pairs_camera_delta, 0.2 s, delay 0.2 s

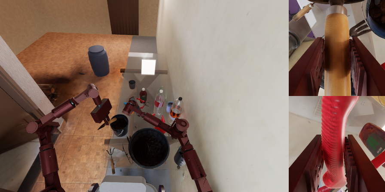R -53 121 1208, 12 25 96, -47 -84 28, 16. L -267 193 958, 19 82 54, 27 -57 77, 20. Camera 1160, 3 -68 -73

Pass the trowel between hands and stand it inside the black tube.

R: position x=+17 y=+83 z=+77 rotation rx=+0.3 ry=+10.3 rz=+11.9 grip=-15 | L: position x=+0 y=+0 z=+0 grip=-12
